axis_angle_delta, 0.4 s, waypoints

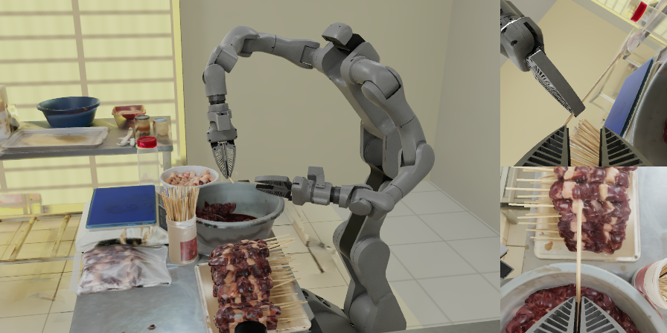R 494 140 283, -3 32 -95, 99 -12 -7, 2. L 402 203 263, 81 -58 4, -26 -42 -87, 29. Camera 968 1692 905, -32 -88 -34, -94 34 0

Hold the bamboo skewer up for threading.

right position: -1.4 -1.1 -0.6; rotation: -0.43 -0.24 0.87 10.4; gripper: 0.0
left position: 1.1 1.1 0.4; rotation: 0.82 -0.57 -0.13 16.8; gripper: 3.0
